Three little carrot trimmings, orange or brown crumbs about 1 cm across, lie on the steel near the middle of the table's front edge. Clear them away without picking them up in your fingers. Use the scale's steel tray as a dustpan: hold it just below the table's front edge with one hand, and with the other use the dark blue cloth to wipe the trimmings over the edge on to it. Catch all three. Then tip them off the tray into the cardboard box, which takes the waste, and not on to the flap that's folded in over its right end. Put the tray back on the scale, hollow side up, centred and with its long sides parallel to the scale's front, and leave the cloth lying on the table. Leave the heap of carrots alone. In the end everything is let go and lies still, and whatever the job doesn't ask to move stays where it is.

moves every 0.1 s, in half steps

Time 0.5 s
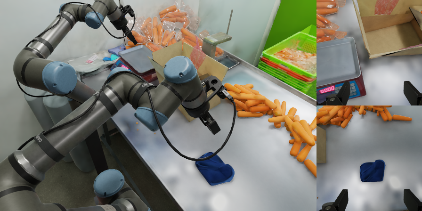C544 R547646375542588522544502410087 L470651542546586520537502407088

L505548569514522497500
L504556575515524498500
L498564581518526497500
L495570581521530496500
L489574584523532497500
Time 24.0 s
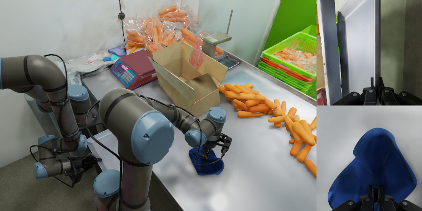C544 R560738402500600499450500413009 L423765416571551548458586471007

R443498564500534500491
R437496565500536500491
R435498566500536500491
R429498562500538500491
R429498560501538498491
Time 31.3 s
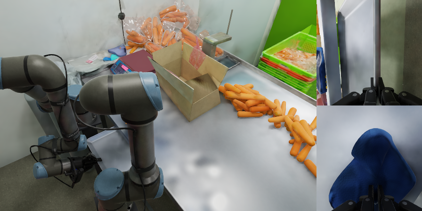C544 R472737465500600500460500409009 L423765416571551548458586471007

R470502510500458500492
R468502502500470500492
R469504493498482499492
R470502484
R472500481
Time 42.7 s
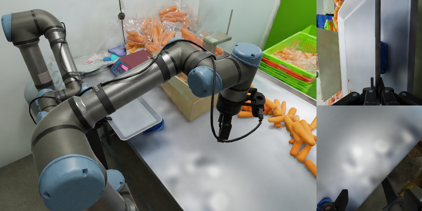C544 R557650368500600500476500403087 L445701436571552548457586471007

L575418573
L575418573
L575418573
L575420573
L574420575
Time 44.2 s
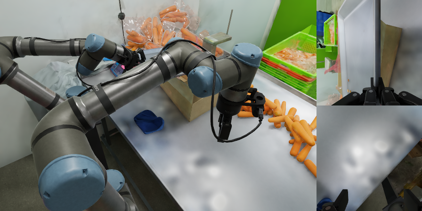C544 R557650368500600500476500403087 L491653482566565537451575456007

L549450546463500515494
L549452546462500517494
L549452546463498515494
L550450549463500515494
L549452546463500515494
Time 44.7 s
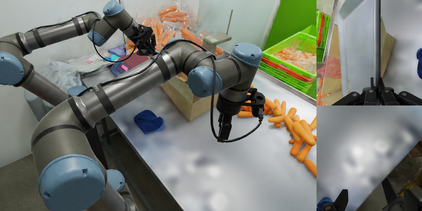C544 R557650368500600500476500403087 L502643492556581515442552437007

L548452548463500515494
L549452546462500517494
L548452548463500515494
L551452547463500515494
L549454546463500515494
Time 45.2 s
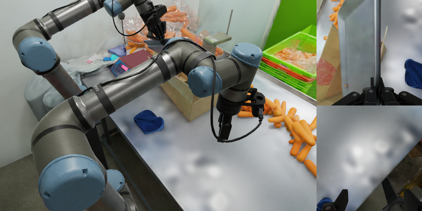C544 R557650368500600500476500403087 L513633503545589490438523425007

L549454546462500517494
L549452546462500517494
L551452547463500515494
L551454547463500515494
L544458543467500513494
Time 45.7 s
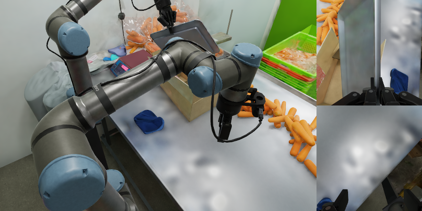C544 R557650368500600500476500403087 L524623513534587464437492423007

L540462538469500512494
L527474528479500508494
L523482521484500507494
L509492508493500503494
L506494506
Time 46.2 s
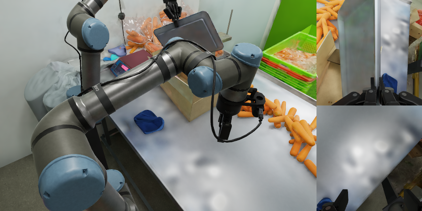C544 R557650368500600500476500403087 L529618518528583452437478425007

hold
L502496501
hold
hold
L498498511502498497494
L490496536505498489494
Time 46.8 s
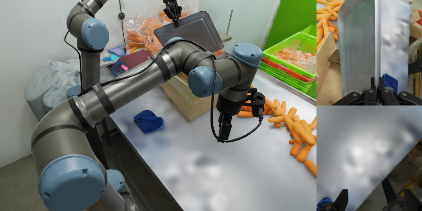C544 R557650368500600500476500403087 L529618519530583453438479425007

L474494573510496480494
L455492609516494470494
L435492638524492461494
L412494657532490454494
L391496665542490453494
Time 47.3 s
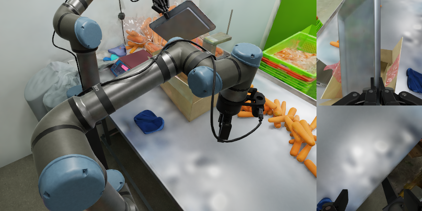C544 R557650368500600500476500403087 L515617546554578468440509420007

L368500663552488457494
L350504655561488462494
L336512639567488466494
L331518620572488474494
L333526598573488483494
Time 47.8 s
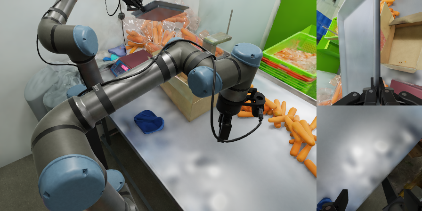C544 R557650368500600500476500403087 L481620578575566510456561434007

L341528577571486494494
L354534556567486501494
L371532539560486506494
L396530526550490507494
L422522516537492508494
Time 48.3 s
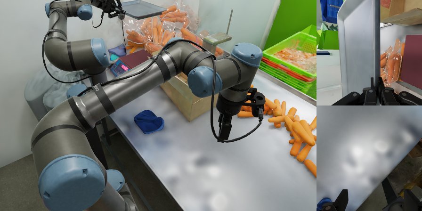C544 R557650368500600500476500403087 L451627589571554546459584464007

L455516508523496505494
L480506502510498503494
L496502500
hold
hold
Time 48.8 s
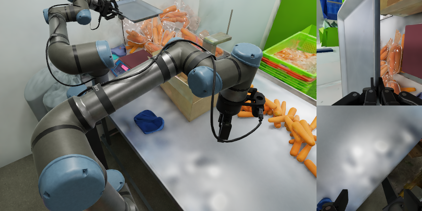C544 R557650368500600500476500403087 L447629590569552551458586470007

hold
L500504504
L497516512
L495536527
L493558538
L493576547
L491594550
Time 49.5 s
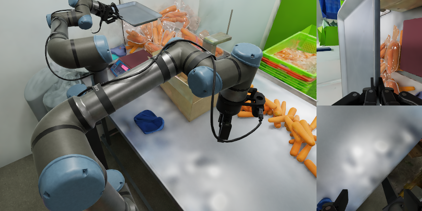C544 R557650368500600500476500403087 L446639597569552551458586470007

L492610551
L494624548
L501632540
L504638533
L509642520
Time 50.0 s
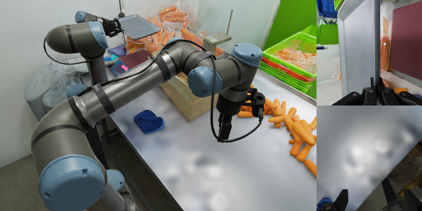C544 R557650368500600500476500403087 L445667607569552551458586470007

L512642507
L516638493
L519628484
L521620473
L523608465
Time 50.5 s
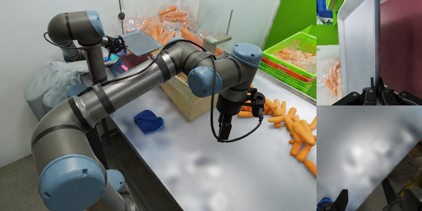C544 R557650368500600500476500403087 L449696604569552551458586470007

L522594460
L521578457
L518564459
L515550464
L512536472
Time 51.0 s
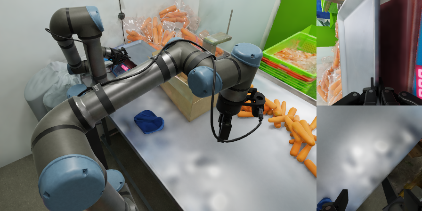C544 R557650368500600500476500403087 L453711596569552551458586470007

L509520482
L505510491
L502502497
hold
hold
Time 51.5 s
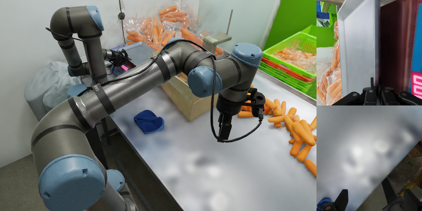C544 R557650368500600500476500403087 L453713594569552551458586470007

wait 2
L500516500
L501542498500502500494
L501554498
L501536498
L500512500
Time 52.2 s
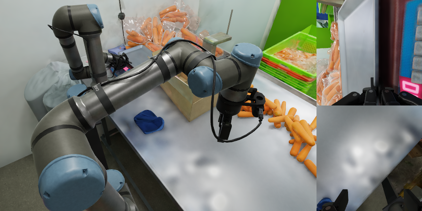C544 R557650368500600500476500403087 L454720594570552550458586470007

hold
hold
hold
L499500502500502500514
L500500500500502500509
L499500502500502500509
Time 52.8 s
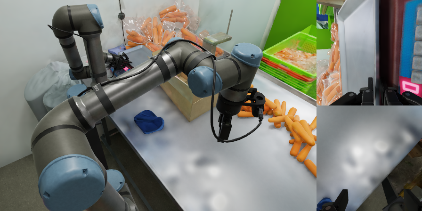C544 R557650368500600500476500403087 L454720594570552549458586471015

hold
hold
hold
hold
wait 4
L492494493
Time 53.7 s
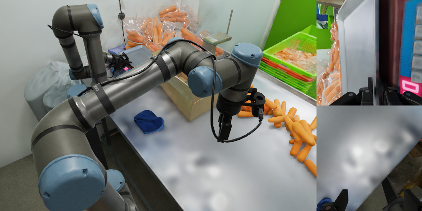C544 R557650368500600500476500403087 L454720594570552549458586471015

L486488489
L475478480500500500511
L468472476500500500511
L454458468500500500540
L446448462500500500534
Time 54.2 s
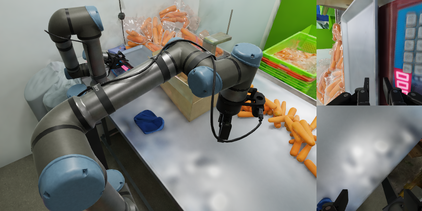C544 R557650368500600500476500403087 L446714589570552549457585470032

L442428458501500498540
L443418459501500498540
L463438473502500501538
L471452482502500501527
L479464485500500500515
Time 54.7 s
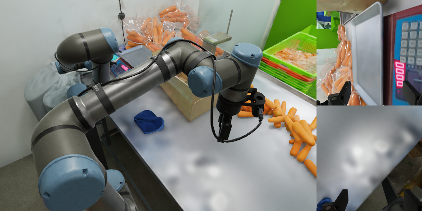C544 R557650368500600500476500403087 L437701582570552549458586470086

L481466489
L493486496
L500500500
hold
hold
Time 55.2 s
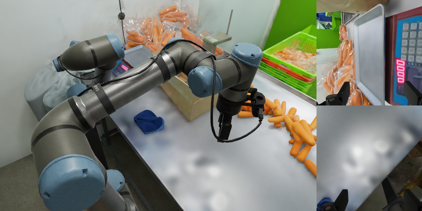C544 R557650368500600500476500403087 L435698581570551549458586471088

hold
hold
hold
hold
hold
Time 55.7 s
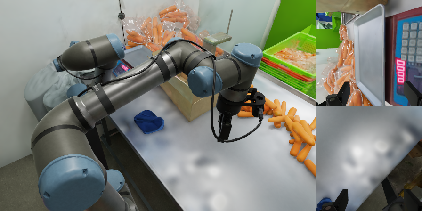C544 R557650368500600500476500403087 L435698581570551549458586471088

hold
hold
hold
hold
hold
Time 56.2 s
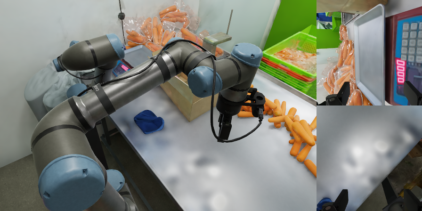C544 R557650368500600500476500403087 L435698581570551549458586471088

hold
hold
hold
hold
hold
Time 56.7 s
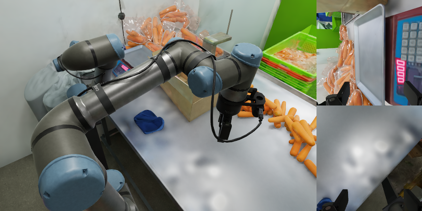C544 R557650368500600500476500403087 L435698581570551549458586471088

done
